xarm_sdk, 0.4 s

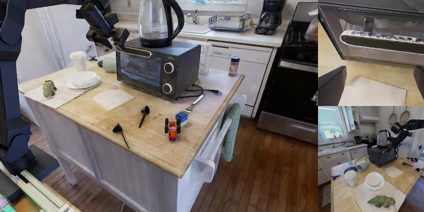R 487 15 218, 59 1 -81, 3 -100 1, 64. Camera -83 -542 419, 71 44 -55, 51 -86 -2
arm.set_servo_cartesian([486.8, 14.6, 218.0, 179.3, -35.8, 2.2])
arm.set_gripper_position(635)

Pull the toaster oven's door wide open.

arm.set_servo_cartesian([486.4, -48.3, 242.8, 179.5, -38.3, -5.4])
arm.set_gripper_position(632)
